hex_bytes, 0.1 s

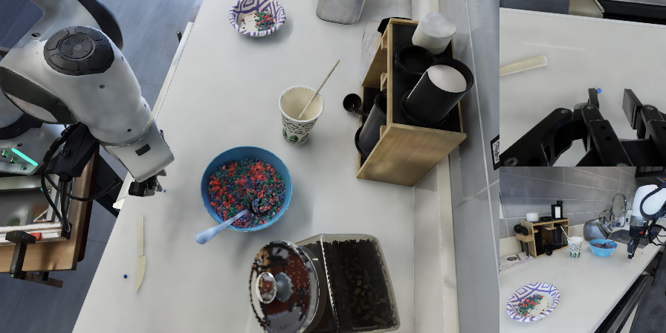R -192 608 274, 0 100 -1, 13 1 99, 31. Camera 651, -1 90 45, 100 1 0

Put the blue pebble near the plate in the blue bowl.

7FE7FF829800800800A74
